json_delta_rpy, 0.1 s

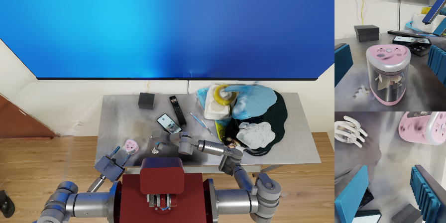R 357 48 107, 17 56 -81, 21 78 58, 44. L 295 229 98, 81 -59 -6, -58 -81 3, 74. Camera -36 -6 1311, 44 -2 -90, -2 -100 1

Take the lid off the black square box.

{"right": {"grip": 0.61}, "left": {"position": {"x": 9.1, "y": 1.7, "z": 5.3}, "rotation": {"roll": -1.3, "pitch": -0.4, "yaw": 2.1}}}
